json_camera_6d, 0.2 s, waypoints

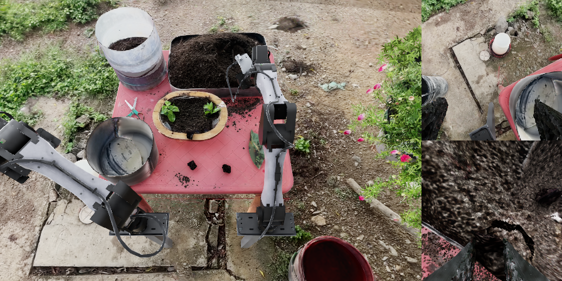R 133 -267 1105, -29 -12 95, 85 -48 20, 30. L -498 50 714, -43 20 88, 48 -77 41, 94. Camera 962, -1 -47 -88
{"right": {"position": [0.133, -0.267, 1.105], "rotation": [-0.429, -0.869, -0.246, 0.854, -0.479, 0.203], "gripper": 0.030}, "left": {"position": [-0.498, 0.050, 0.714], "rotation": [-0.764, -0.601, -0.236, 0.481, -0.774, 0.413], "gripper": 0.094}}

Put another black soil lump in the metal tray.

{"right": {"position": [0.157, -0.363, 1.129], "rotation": [-0.191, -0.880, -0.435, 0.966, -0.246, 0.074], "gripper": 0.026}, "left": {"position": [-0.498, 0.050, 0.714], "rotation": [-0.765, -0.600, -0.234, 0.481, -0.774, 0.413], "gripper": 0.094}}
